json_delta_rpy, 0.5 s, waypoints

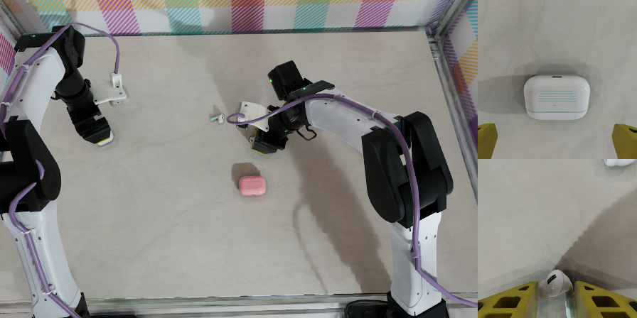R 416 -52 14, 10 48 -87, 98 -21 -1, 24. L 452 328 60, -1 0 -100, -89 -46 1, 80. Camera -6 2 812, 42 -1 -91, -3 -100 -1

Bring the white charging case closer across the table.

{"right": {"grip": 0.19}, "left": {"position": {"x": -1.9, "y": -0.2, "z": -27.8}, "rotation": {"roll": -0.3, "pitch": 0.0, "yaw": 0.0}}}
